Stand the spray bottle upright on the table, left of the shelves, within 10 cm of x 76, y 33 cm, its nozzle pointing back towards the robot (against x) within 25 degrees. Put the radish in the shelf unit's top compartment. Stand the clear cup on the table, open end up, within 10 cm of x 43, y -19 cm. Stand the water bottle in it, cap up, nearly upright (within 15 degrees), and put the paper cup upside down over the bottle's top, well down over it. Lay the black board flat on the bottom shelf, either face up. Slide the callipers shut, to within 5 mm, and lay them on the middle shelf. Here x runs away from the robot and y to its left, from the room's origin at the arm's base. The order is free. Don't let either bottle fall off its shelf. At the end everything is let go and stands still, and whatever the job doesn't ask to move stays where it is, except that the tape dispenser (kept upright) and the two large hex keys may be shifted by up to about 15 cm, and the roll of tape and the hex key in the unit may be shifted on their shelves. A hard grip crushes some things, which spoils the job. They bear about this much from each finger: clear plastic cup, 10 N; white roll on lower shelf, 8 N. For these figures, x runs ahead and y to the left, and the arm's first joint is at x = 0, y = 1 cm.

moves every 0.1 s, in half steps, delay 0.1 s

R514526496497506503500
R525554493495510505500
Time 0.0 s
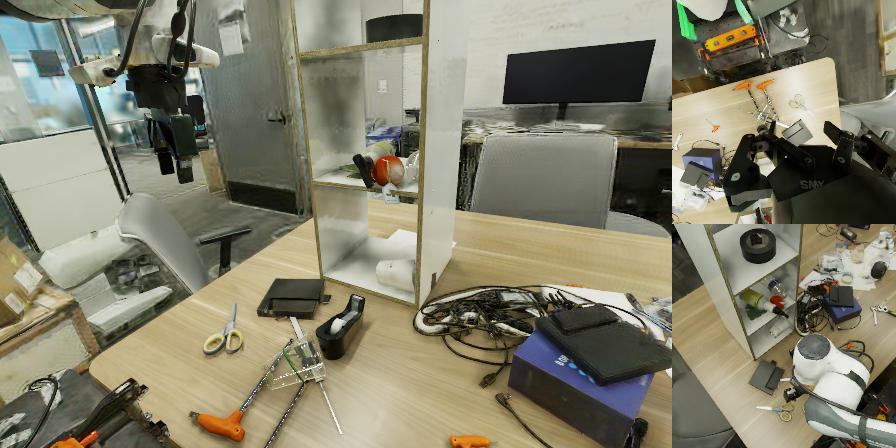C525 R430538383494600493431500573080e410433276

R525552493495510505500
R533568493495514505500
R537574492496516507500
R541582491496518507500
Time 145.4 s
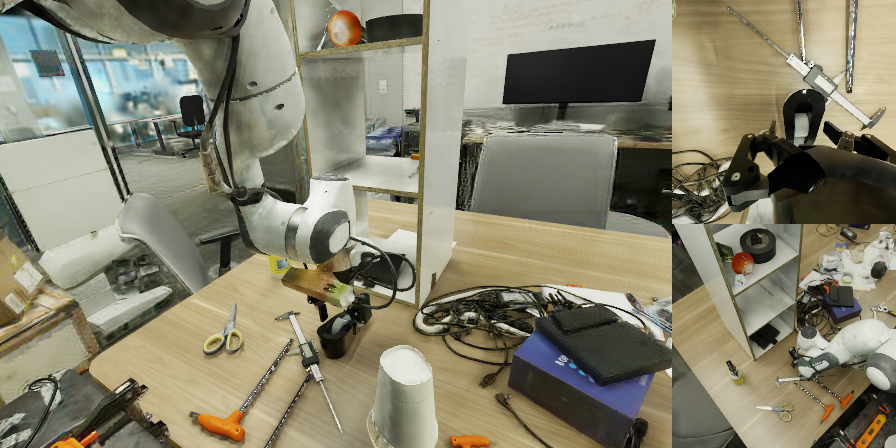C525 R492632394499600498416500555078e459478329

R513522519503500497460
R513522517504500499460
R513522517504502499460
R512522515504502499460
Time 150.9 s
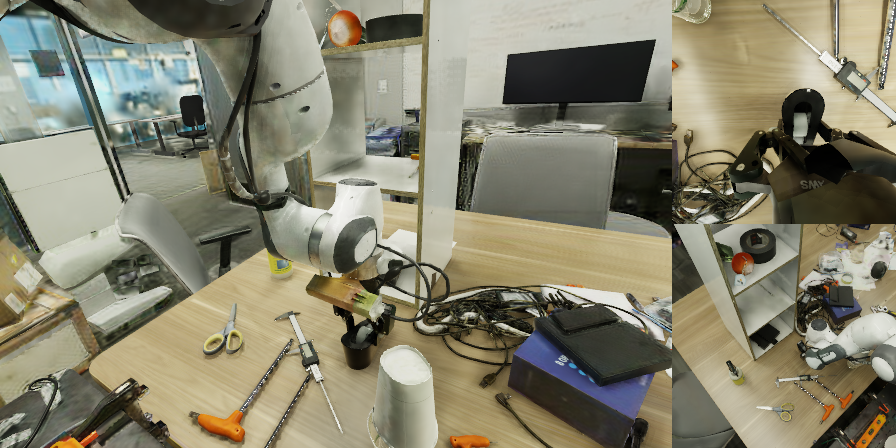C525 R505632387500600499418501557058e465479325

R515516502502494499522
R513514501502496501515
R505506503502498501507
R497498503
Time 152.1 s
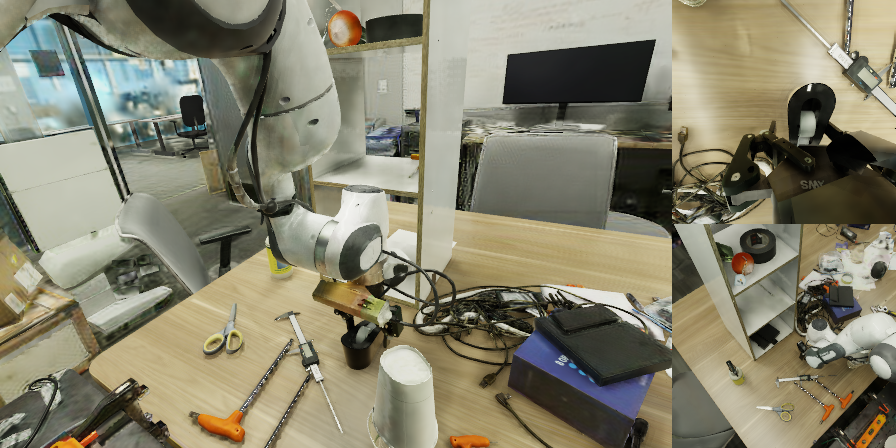C525 R508635387500600500416500555080e467481325

R486400494
R480382487
R472392481495488504466
R467408478495478504466
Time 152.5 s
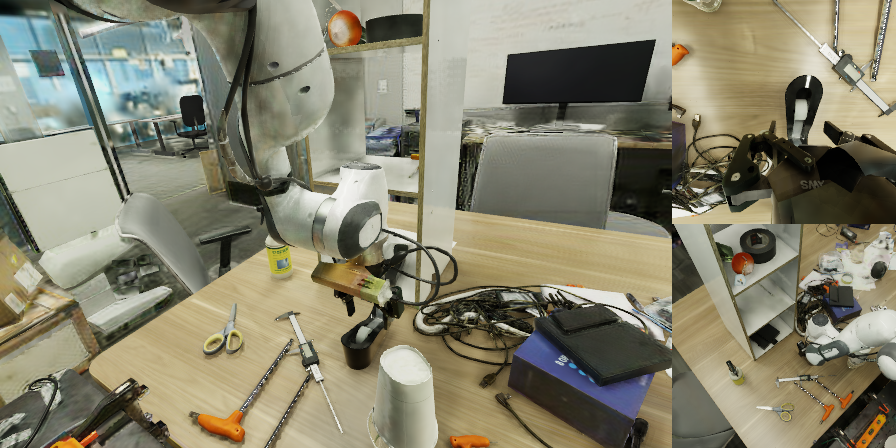C525 R508623390502600502416500554079e464474322

R454442477495464504469
R446468475494454502478
R432490477494448502487
R423500477494446502500
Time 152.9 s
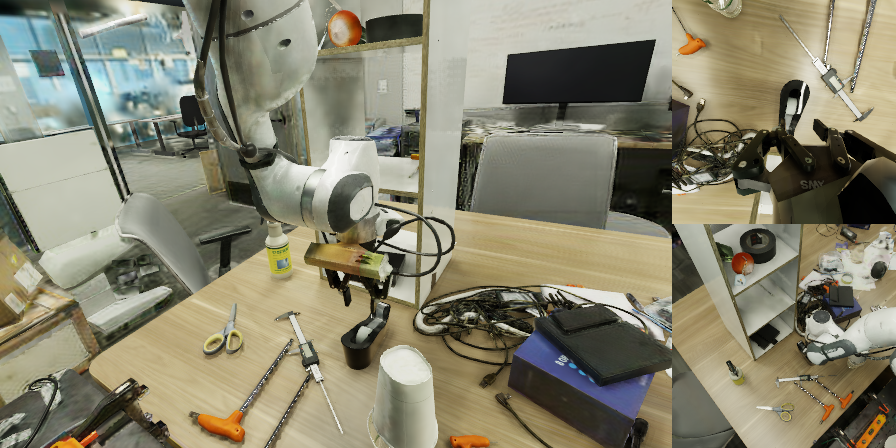C525 R503614389501600502408500538048e461466318

R416500481496444501500
R412498482498444499500
R415492484499446498500
R421490484499452498500
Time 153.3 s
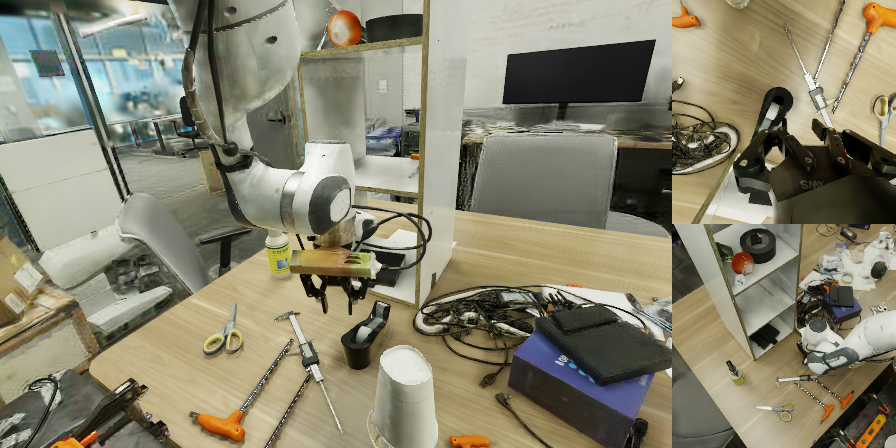C525 R491615388499600500401499511045e459464317

R438488486499460498500
R451488486499464498500
R461488488501468498500
R468490490501472498500
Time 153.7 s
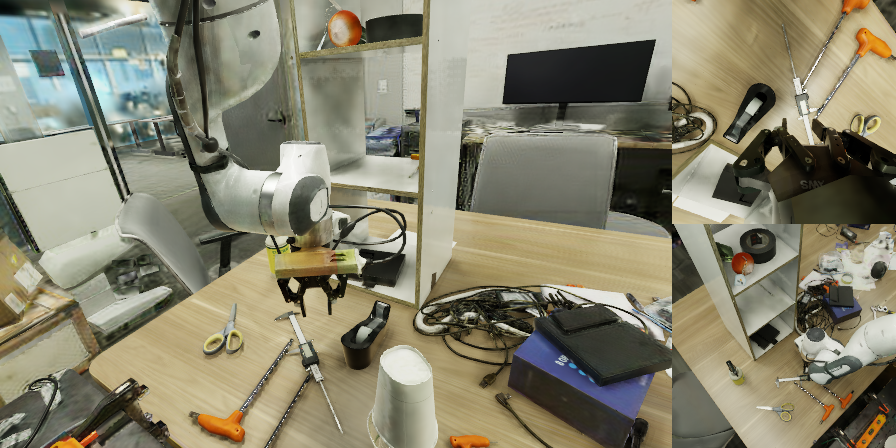C525 R481614387499600500400499490045e457461316

R473490491501476498500
R479492491501480498500
R484496494501478498500
R486500494501476498500
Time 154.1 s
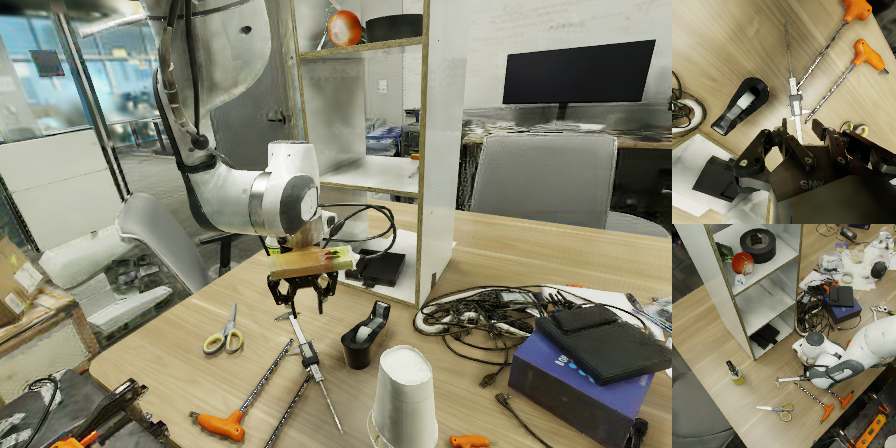C525 R476613387499600500402499478045e456460316

R486504494501472498500
R486506495501474498500
R491504496501482498500
R496504499501490498500
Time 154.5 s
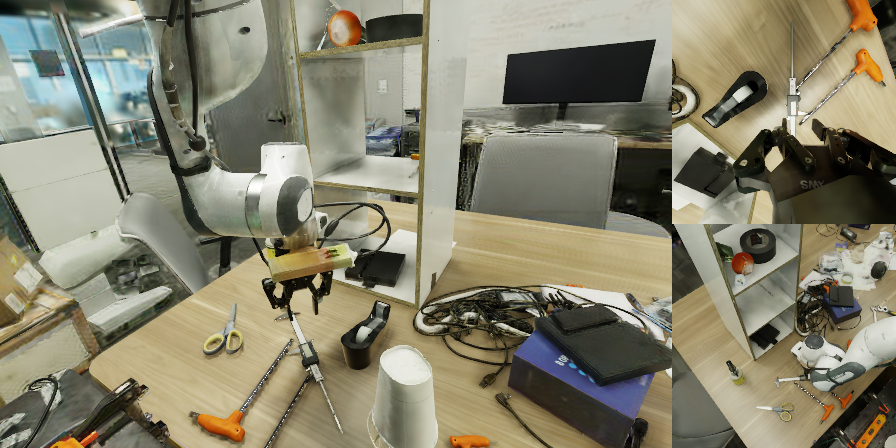C525 R474614386499600500406499466045e456460316

R499502498502494499500
hold
hold
hold
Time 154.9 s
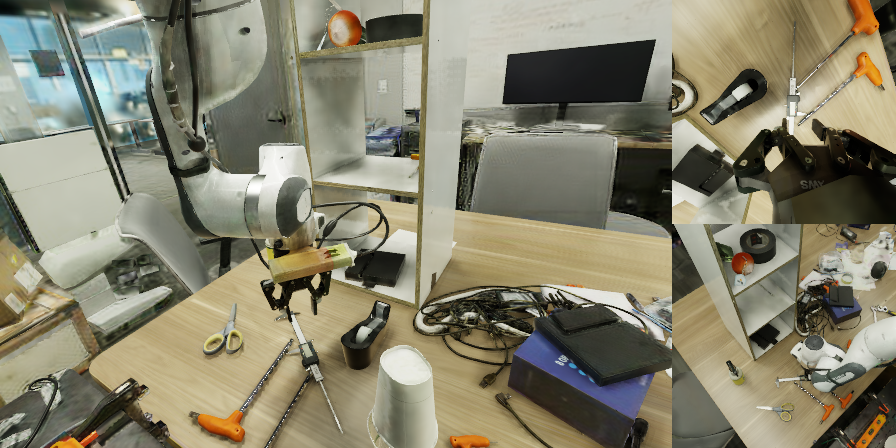C525 R474614386500600500407499463045e456460316

hold
hold
hold
hold
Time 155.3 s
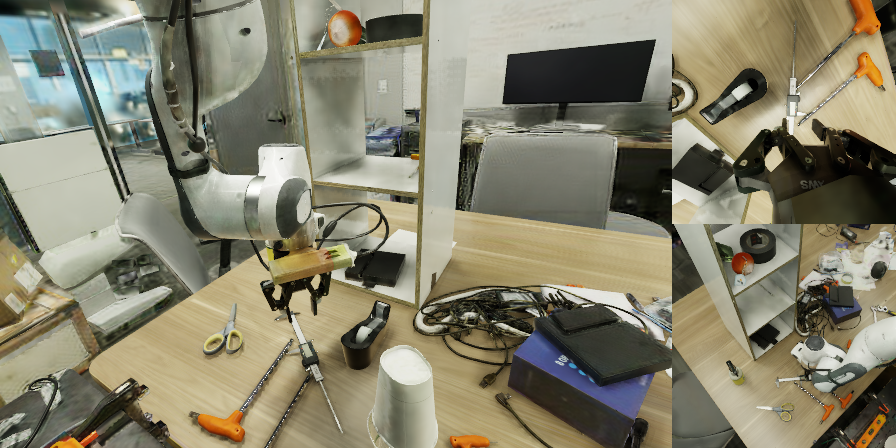C525 R474614386500600500407500463046e456460316

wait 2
R500522500
R502542499500498500500
R502564499
R504578501500498500500
R507586502
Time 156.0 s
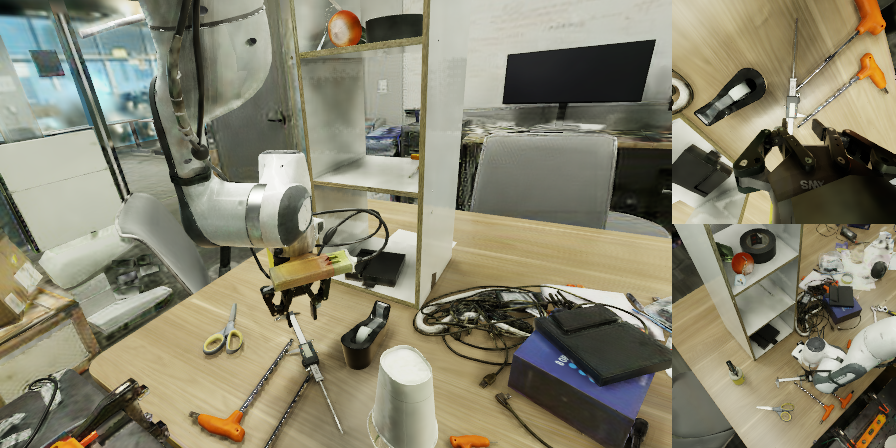C525 R473618385499600501408500461046e458462317

R509586510498498499500
R510566514
R511560516
R511552516
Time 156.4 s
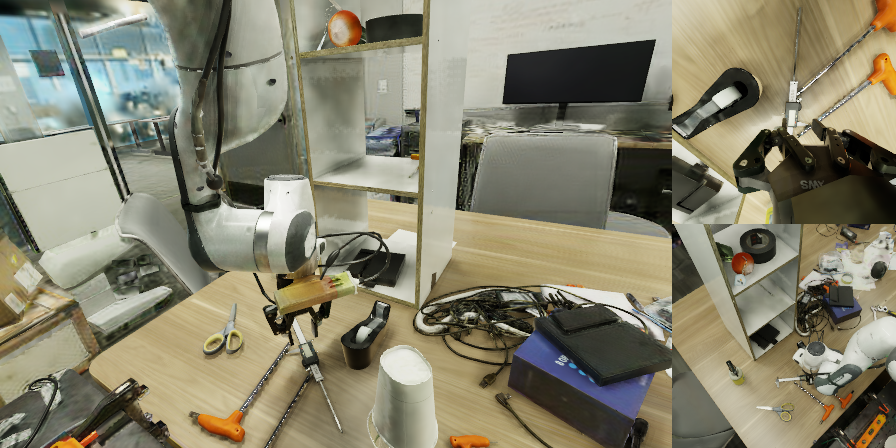C525 R473628384498600501409498459046e461469321

R510548514
R509540512498504494500
R509536512498504494500
R509534512498504494500
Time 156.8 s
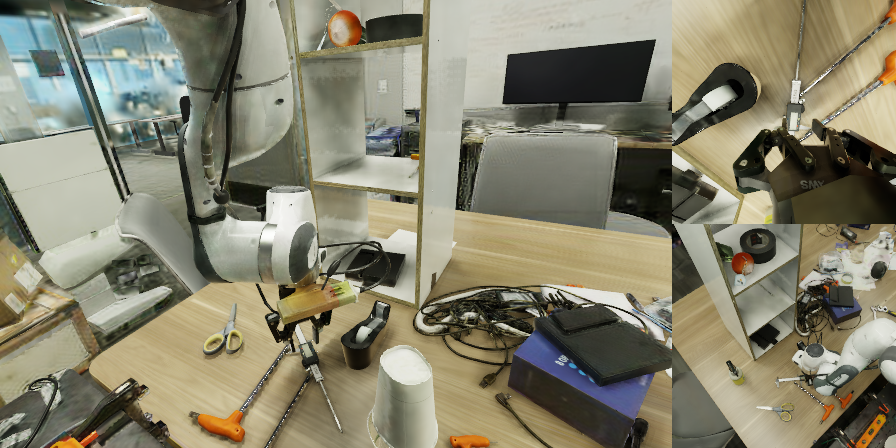C525 R473632384498600501409499458046e462472323

R509534512499504496500
R511530509499504496500
R511530509497506497500
R510530508497506497500
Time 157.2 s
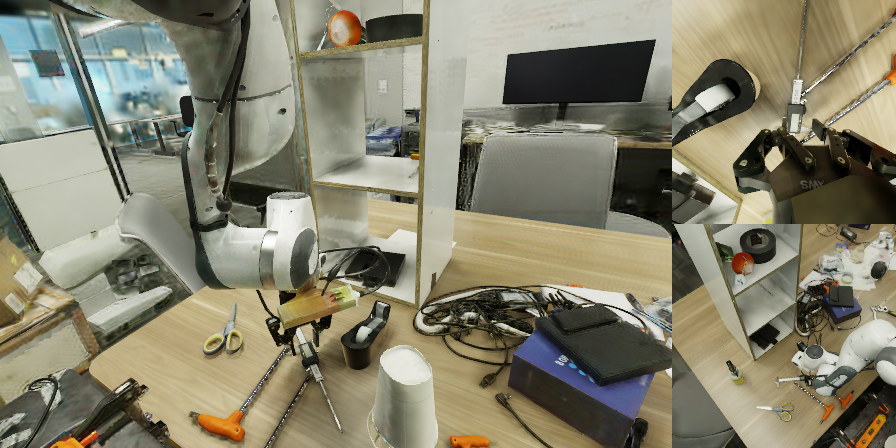C525 R473635384498600501409499458046e462475325

R510528508497504497500
R510526508496504495500
R510522508498504494500
R508518508498504494500
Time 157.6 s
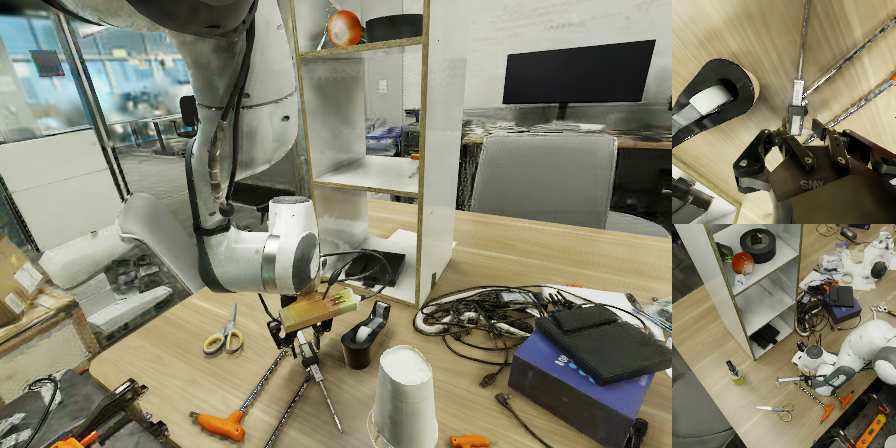C525 R473637384498600501409498458046e463476325

R508516508499506496500
R508514508497506497500
R510514508497506497500
R508512506
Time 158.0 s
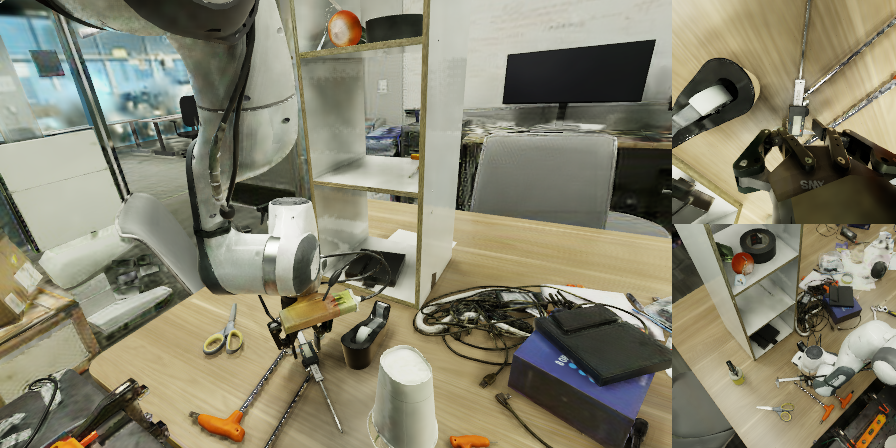C525 R473638385498600501409499459046e462477326

R503510503
R502506499
hold
R501498498
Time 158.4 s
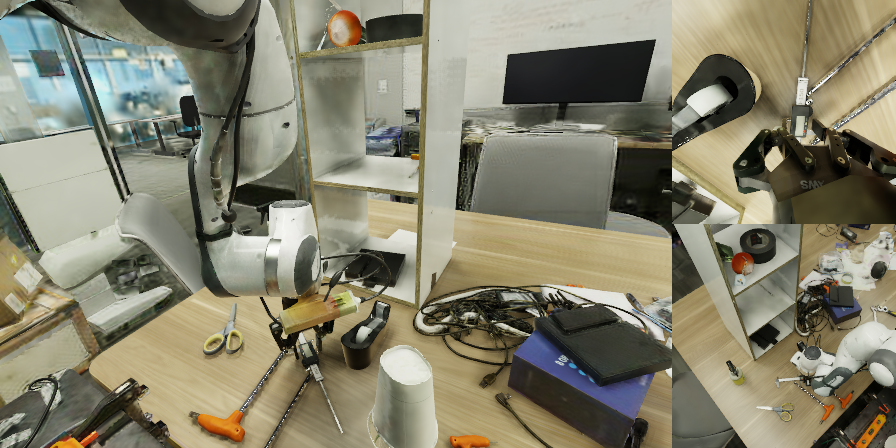C525 R474639386500600501408500460046e462478328

R501496496
R501496496
R499498496
R499496496
R499496498
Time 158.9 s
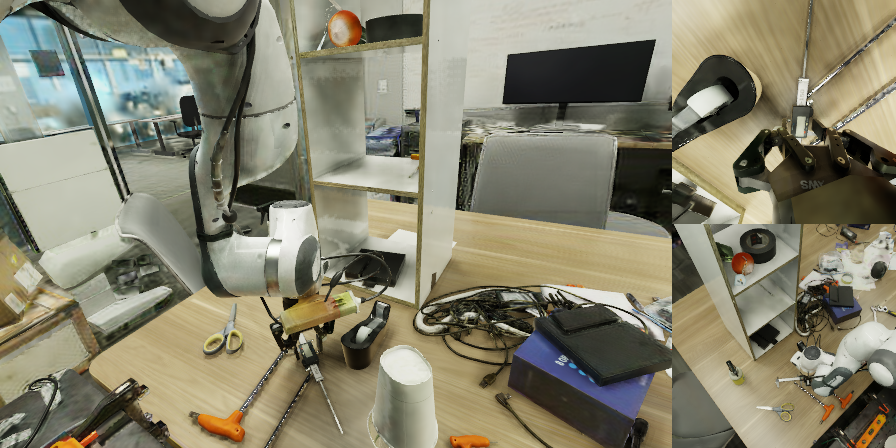C525 R474640386500600500408500460046e462479328

R499496498
R499496498
R500496500
R500496500500500500460
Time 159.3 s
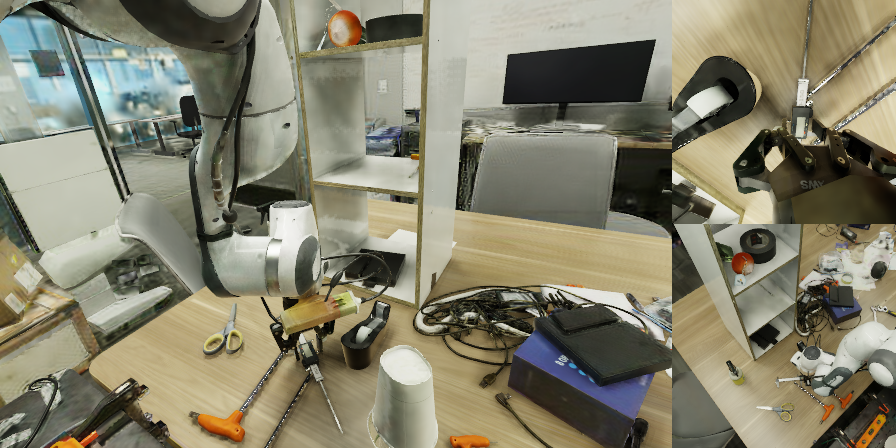C525 R474640385500600500408500460046e462479328

R500496500500500500460
R500496500500500500460
R498496499500500500466
R498496501500500500470
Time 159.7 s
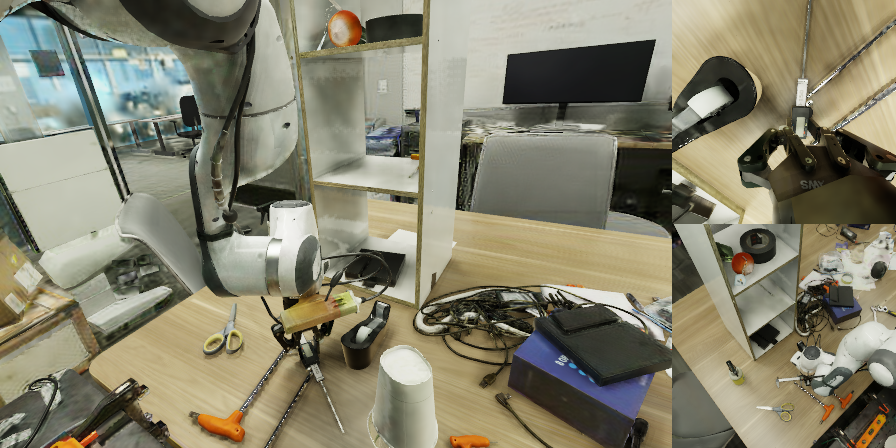C525 R474640385500600500408500460030e462479328

R498496501500500500470
R498496501500500500470
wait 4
R498478499
R499456496
R499434496
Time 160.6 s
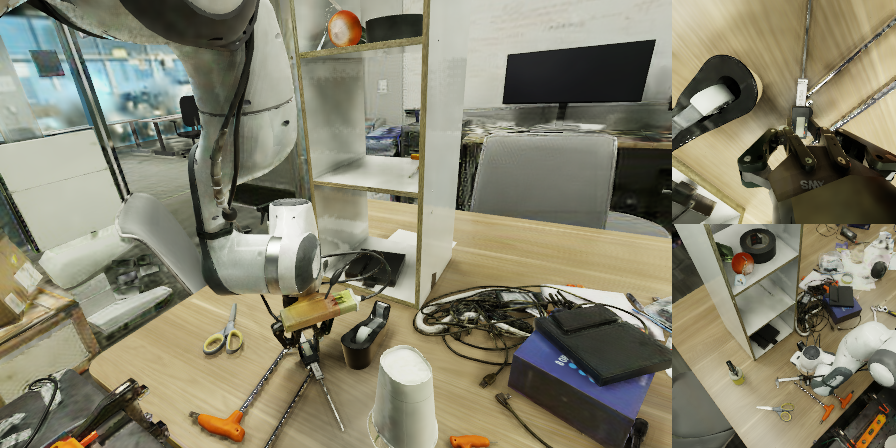C525 R474638386500600500408500460030e461477327

R498420494
R500438492
R497460488
R495484489
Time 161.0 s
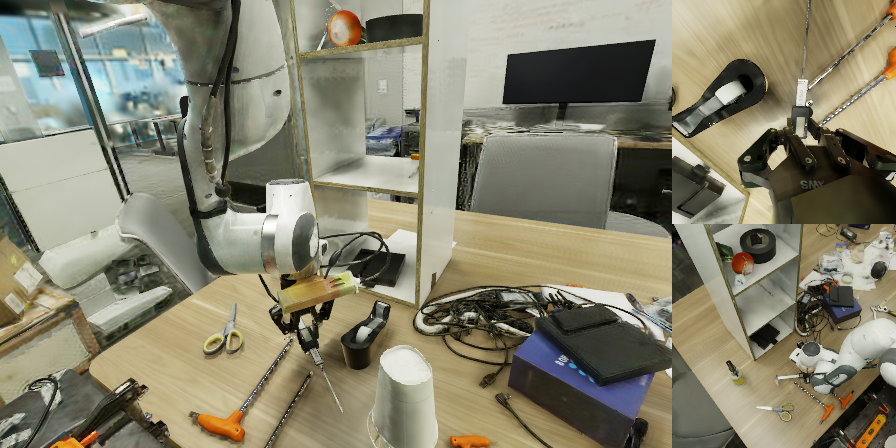C525 R475628387501600500408501460030e460471324

R494498491
R494504493
R495504497
hold
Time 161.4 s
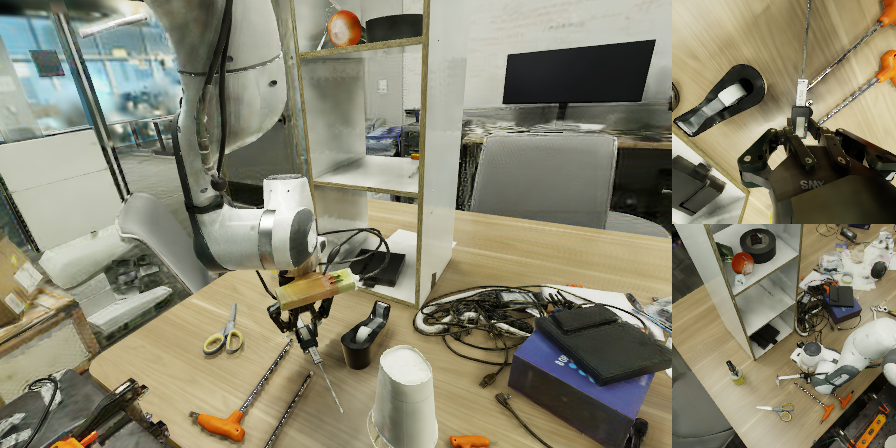C525 R474628385501600499408501460030e460469323

hold
hold
hold
hold
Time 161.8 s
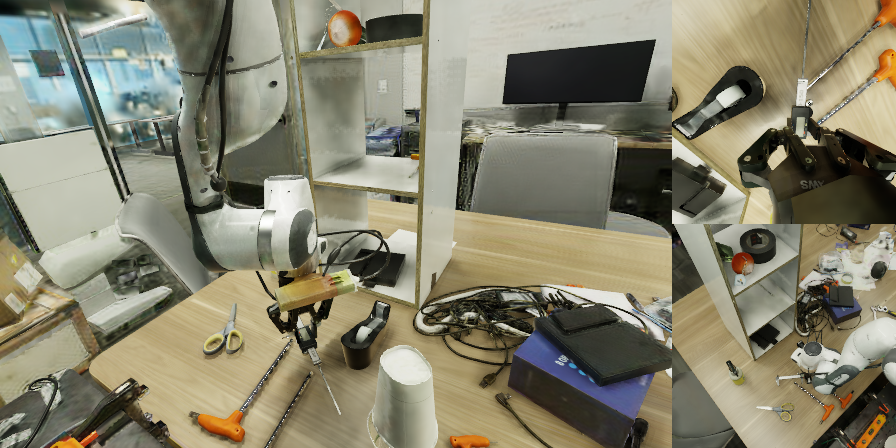C525 R474628385500600499408500461030e460469322

hold
hold
hold
R503488510504516501490
